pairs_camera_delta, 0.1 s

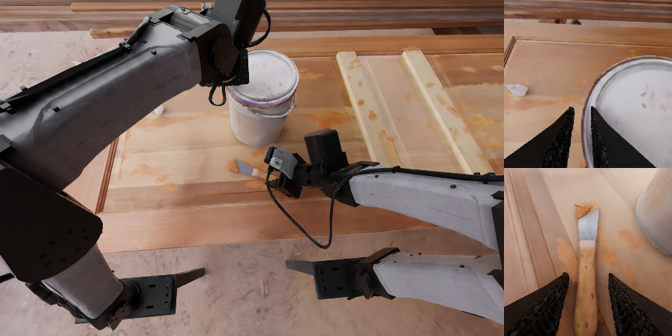R 59 24 576, -64 5 77, 37 -85 37, 51. L -68 -230 480, -12 -35 93, 99 -9 10, 22. Camera 558, 3 -40 -92

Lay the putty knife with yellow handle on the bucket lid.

R: position x=-5 y=+4 z=+9 rotation rx=-1.3 ry=+0.3 rz=-0.2 grip=-1 | L: position x=-2 y=-3 z=-7 rotation rx=+0.6 ry=-0.1 rz=+0.1 grip=+1
